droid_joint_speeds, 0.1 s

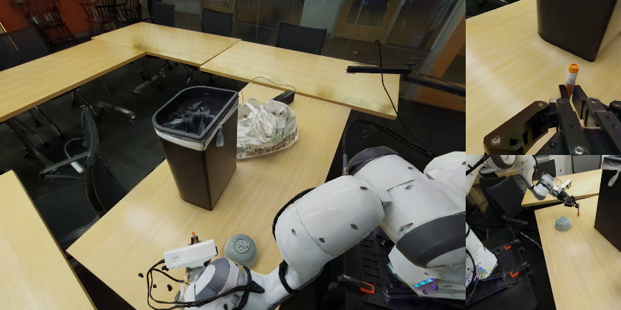R joints 25 54 2 -85 -75 113 -47, 715 131 89, 46 -75 -47, -85 -52 0, 9. Camera 490 424 838, 20 -68 -70, -96 -27 -1

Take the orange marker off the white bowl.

[0.00, 0.00, 0.00, 0.00, 0.00, 0.00, 0.00, 0.99]
